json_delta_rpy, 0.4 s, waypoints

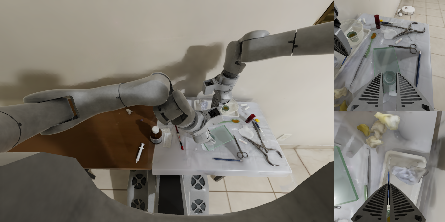R 332 -233 19, -1 0 -100, 100 10 -1, 2. L 160 -182 41, 14 -55 -82, -97 -25 0, 35. Base. Head 0 52. Camera -115 23 593, 61 -1 -79, 0 -100 1

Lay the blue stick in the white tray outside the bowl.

{"right": {"position": {"x": 2.4, "y": -1.0, "z": -0.1}, "rotation": {"roll": -0.1, "pitch": -0.2, "yaw": 0.1}, "grip": 0.01}, "left": {"position": {"x": 2.3, "y": 0.3, "z": 0.6}, "rotation": {"roll": -0.1, "pitch": -0.1, "yaw": 0.2}, "grip": 0.26}, "base": {"forward": -0.2, "left": -0.1, "turn_left": 0.0}}
